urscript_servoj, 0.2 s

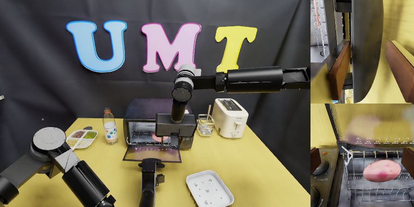R joints 25 99 -19 -67 102 72 -104, 613 -68 150, 37 2 -93, 3 100 3, 74. L joints -2 107 31 -105 -30 101 -42, 567 18 44, 91 -4 -41, -40 2 -91, 31. Torso joints 440. Base. Camera 122 2 582, 89 0 -45, 0 -100 0
servoj([0.4390, 1.7326, -0.3310, -1.1652, 1.7739, 1.2644, -1.8175]) # right
rq_move(0) # right
servoj([-0.0333, 1.8672, 0.5486, -1.8307, -0.5183, 1.7589, -0.7282]) # left
rq_move(149) # left
set_torso([0.440])
set_base([0.000, 0.000, 0.0000])

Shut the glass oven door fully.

servoj([0.5152, 1.6177, -0.3612, -1.3688, 1.7544, 1.2115, -1.5998]) # right
servoj([-0.0452, 1.8367, 0.4461, -1.8307, -0.5841, 1.7335, -0.6310]) # left
rq_move(98) # left
set_base([0.000, 0.000, -0.0007])
